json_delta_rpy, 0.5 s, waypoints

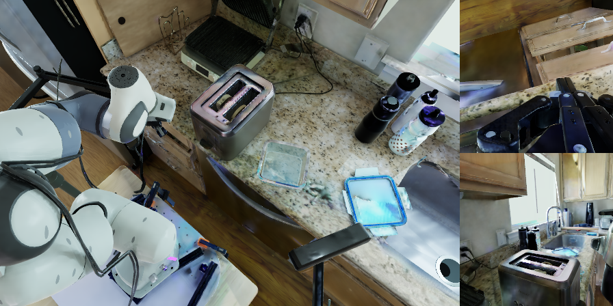R 282 229 126, 13 11 -99, 26 96 14, 0. Camera 40 -292 984, 34 29 -90, 64 -77 -1

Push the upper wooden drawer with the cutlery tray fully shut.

{"arm": {"position": {"x": -6.6, "y": 10.4, "z": -10.1}, "rotation": {"roll": 0.2, "pitch": 0.9, "yaw": -2.0}}}
